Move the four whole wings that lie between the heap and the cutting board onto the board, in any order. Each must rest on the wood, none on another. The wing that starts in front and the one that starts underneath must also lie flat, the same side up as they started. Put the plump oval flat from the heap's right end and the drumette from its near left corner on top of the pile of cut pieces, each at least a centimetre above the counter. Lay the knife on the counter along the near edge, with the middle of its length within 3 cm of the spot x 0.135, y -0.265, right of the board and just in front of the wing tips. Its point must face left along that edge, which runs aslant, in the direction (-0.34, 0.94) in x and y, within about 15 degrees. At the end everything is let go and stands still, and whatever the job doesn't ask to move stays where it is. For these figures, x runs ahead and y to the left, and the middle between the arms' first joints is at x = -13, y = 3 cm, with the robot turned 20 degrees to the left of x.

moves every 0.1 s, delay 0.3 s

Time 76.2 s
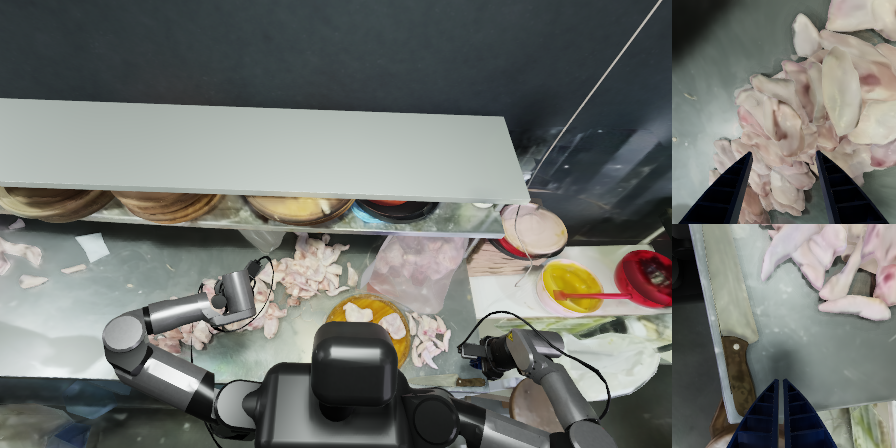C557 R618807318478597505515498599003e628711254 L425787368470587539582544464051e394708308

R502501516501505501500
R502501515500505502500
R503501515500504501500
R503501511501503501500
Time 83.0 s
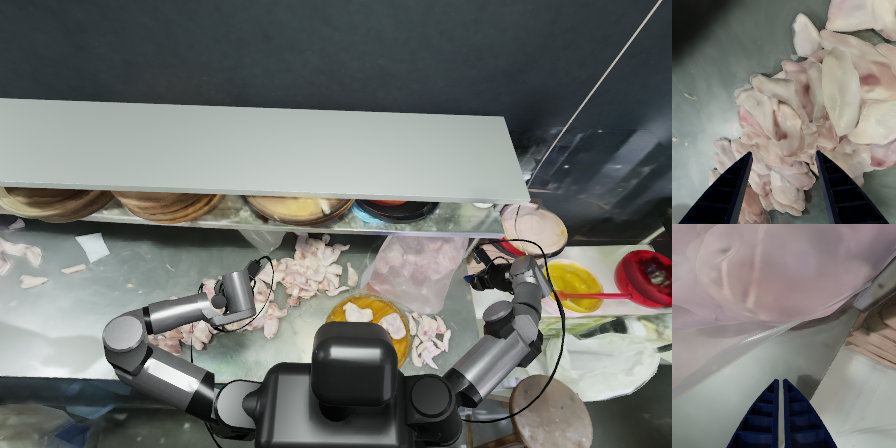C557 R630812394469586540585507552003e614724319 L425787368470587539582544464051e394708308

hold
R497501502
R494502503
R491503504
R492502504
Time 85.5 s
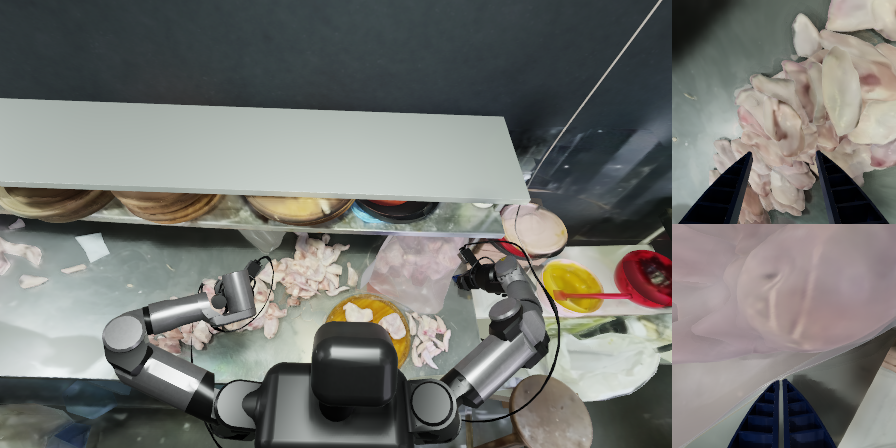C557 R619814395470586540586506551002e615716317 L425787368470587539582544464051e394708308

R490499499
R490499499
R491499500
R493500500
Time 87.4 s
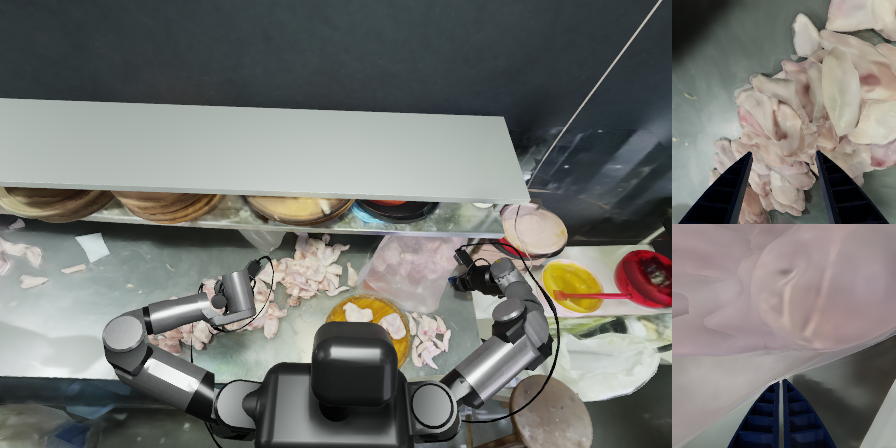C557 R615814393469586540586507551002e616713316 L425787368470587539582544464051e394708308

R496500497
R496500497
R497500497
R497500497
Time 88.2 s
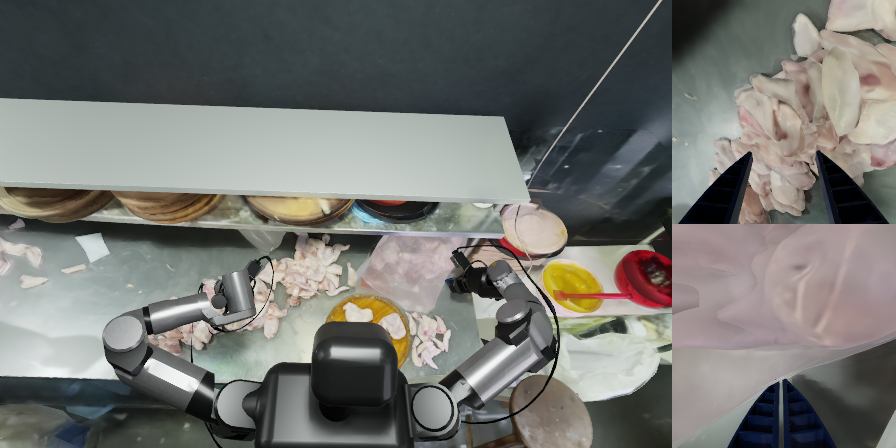C557 R612814391469586540586507551002e616711314 L425787368470587539582544464051e394708308

R499500498
R498500498
R498499498
R497499498
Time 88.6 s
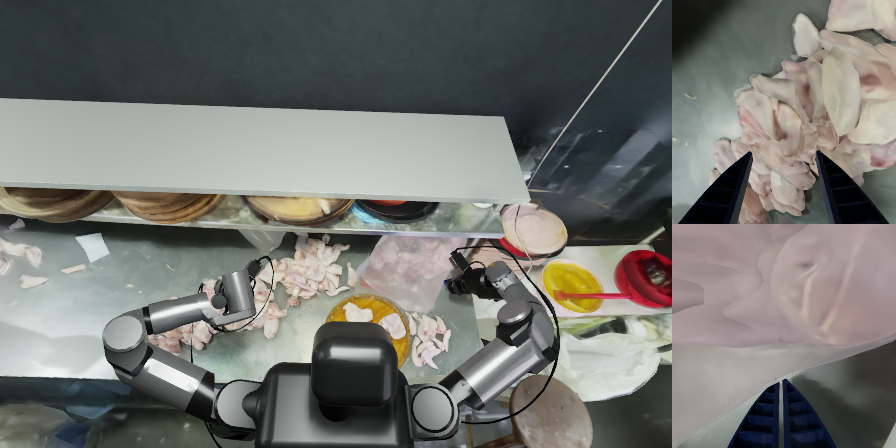C557 R611814390469586540586507551002e617710314 L425787368470587539582544464051e394708308

R497500498
R498500498
hold
hold
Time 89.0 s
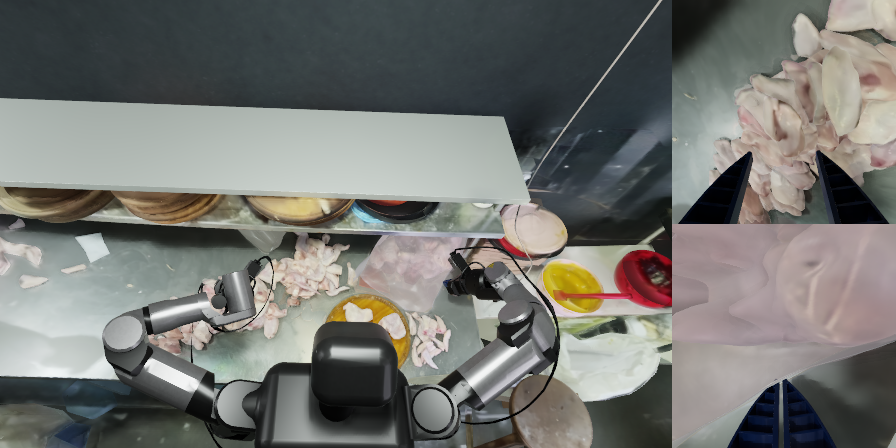C557 R610814390469586540586507551002e617709313 L425787368470587539582544464051e394708308

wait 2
R504499498
R506499497
R507499496
R507500496
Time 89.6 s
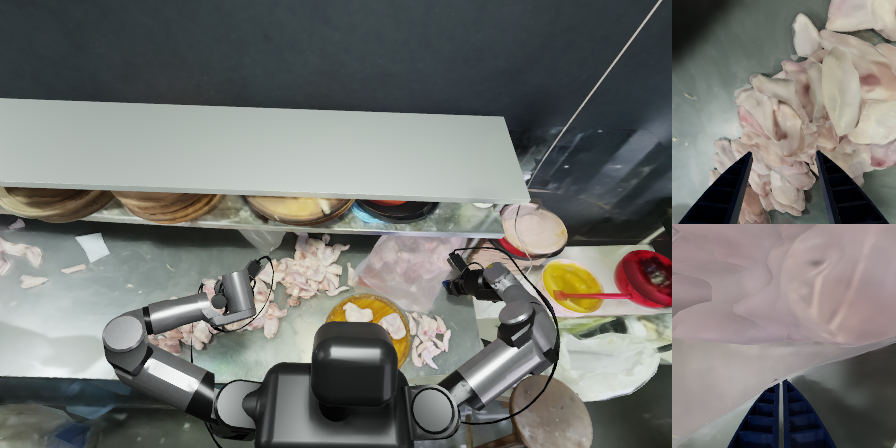C557 R609814389469586540585507551002e617709313 L425787368470587539582544464051e394708308

R507500496
R507501496
R507501496
R507500496
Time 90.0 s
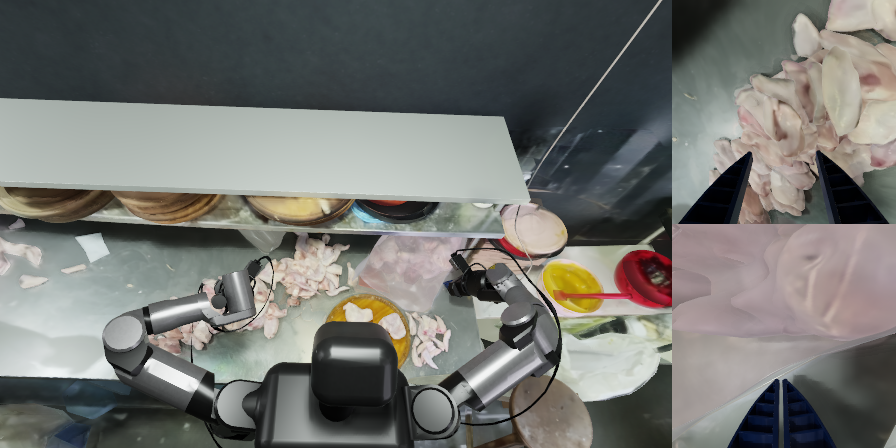C557 R610813388469586540585507552002e618709312 L425787368470587539582544464051e394708308

R506500496
R506500496
R506501496
R506501497
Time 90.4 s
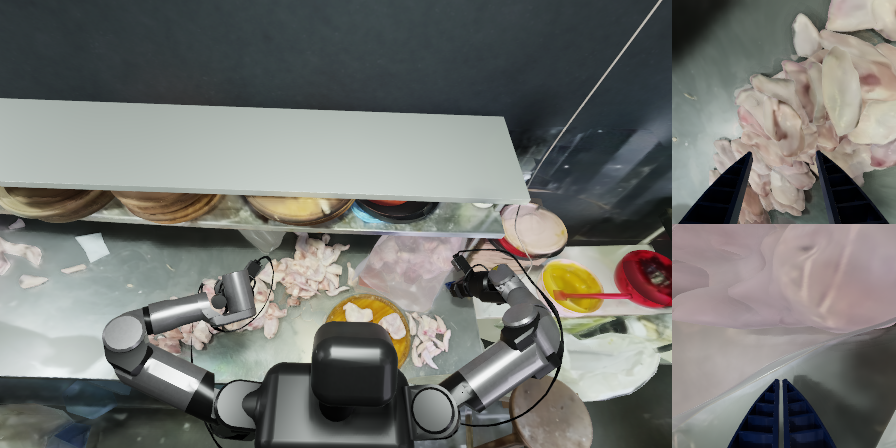C557 R612813387468586540585507552002e618709311 L425787368470587539582544464051e394708308

R506501497
R506500497
R507500496
R507500496
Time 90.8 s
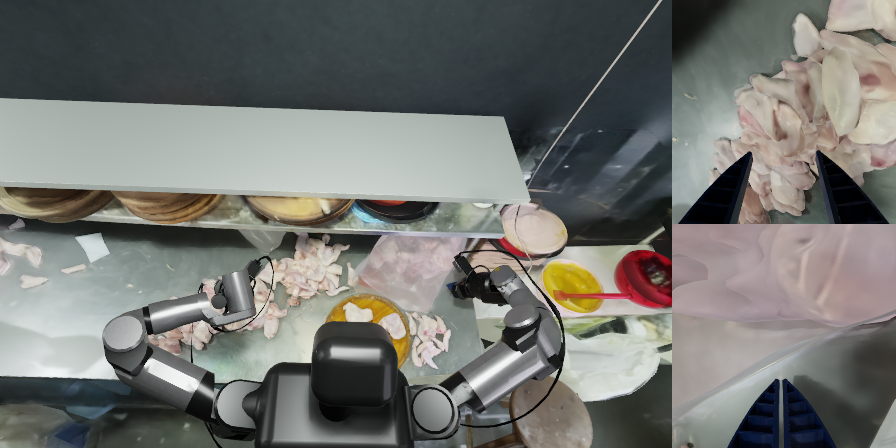C557 R613813386468586540585507552002e619708310 L425787368470587539582544464051e394708308

R506501497
R504501498
R503501498
R503501498
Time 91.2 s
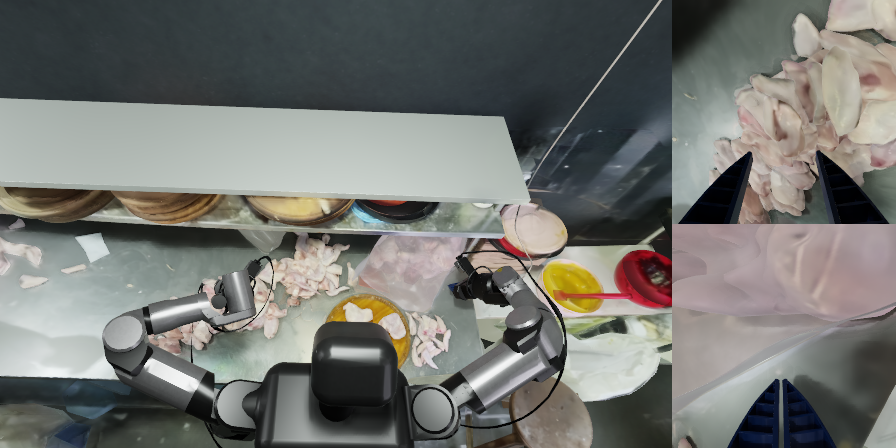C557 R614813386468586540585507552002e619708310 L425787368470587539582544464051e394708308

R504501499
R503501500
R502501500
hold
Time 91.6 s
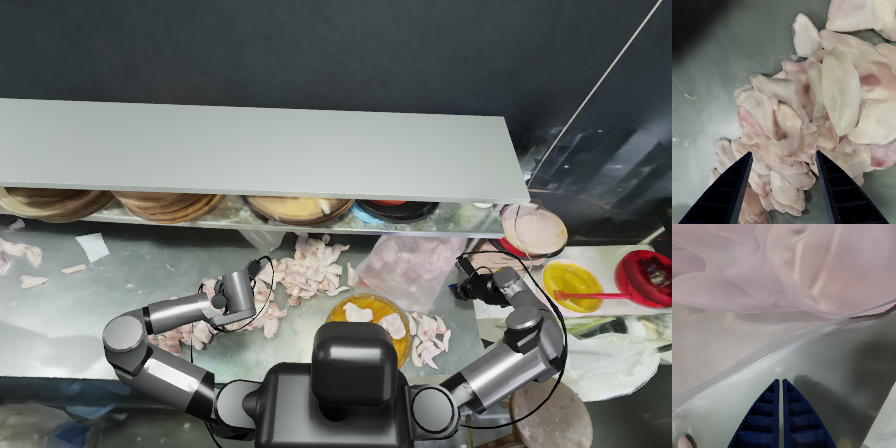C557 R614813385469586540585507552002e619708309 L425787368470587539582544464051e394708308

hold
hold
R507486487500500500540
R514472474500500500540
R519464469500501501533
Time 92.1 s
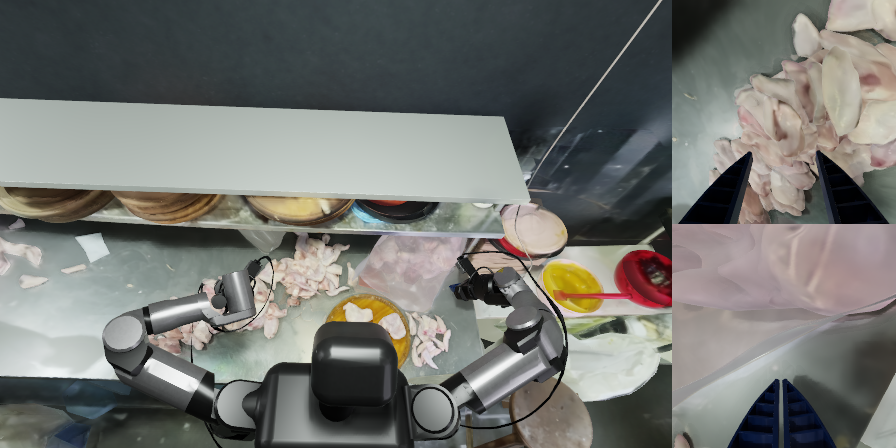C557 R615813385469586540586507551002e620708308 L425787368470587539582544464051e394708308

R517464470500500501514
R509477484501500501505
R501491497
R498499500
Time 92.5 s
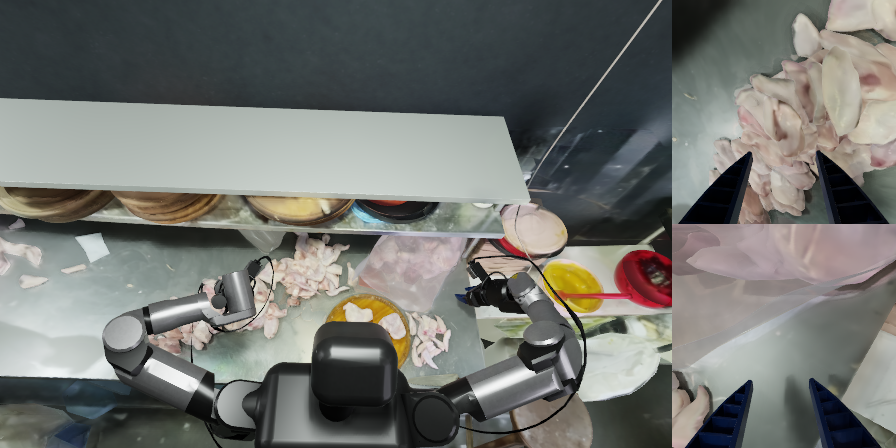C557 R621803375469587539585507552047e623703298 L425787368470587539582544464051e394708308

hold
hold
hold
hold
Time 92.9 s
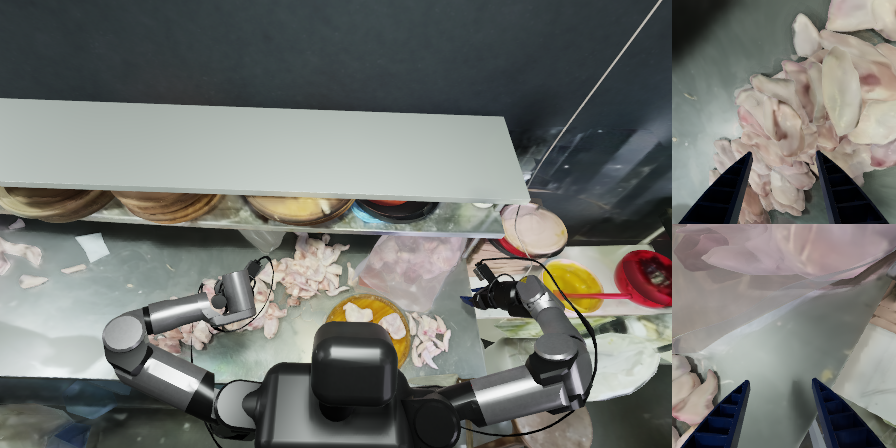C557 R623799372469586540585507552049e625702292 L425787368470587539582544464051e394708308

hold
hold
hold
hold
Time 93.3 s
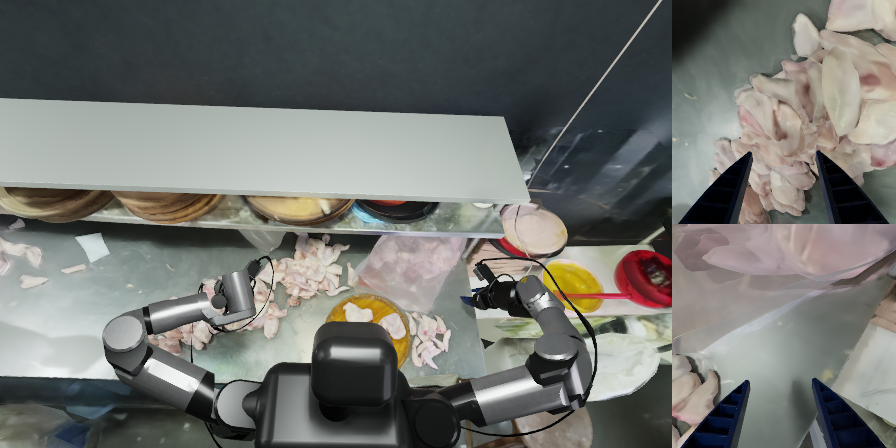C557 R623799372469586540585507552049e625702292 L425787368470587539582544464051e394708308

hold
hold
hold
hold
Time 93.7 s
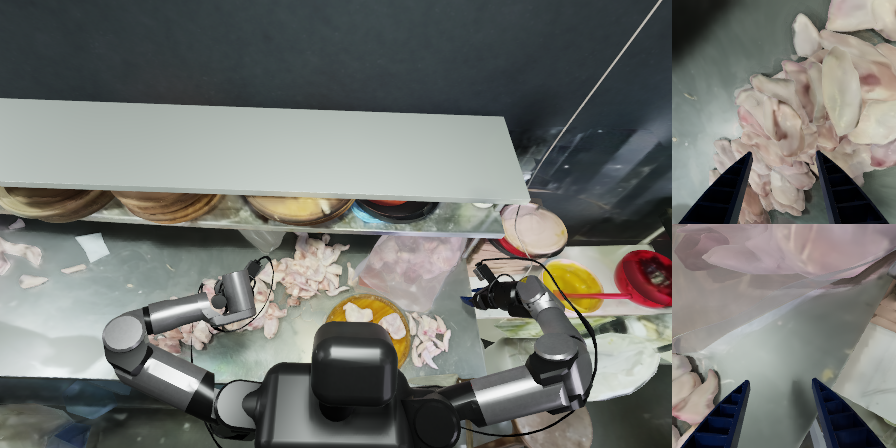C557 R623799372468586540585508551049e625702292 L425787368470587539582544464051e394708308

done
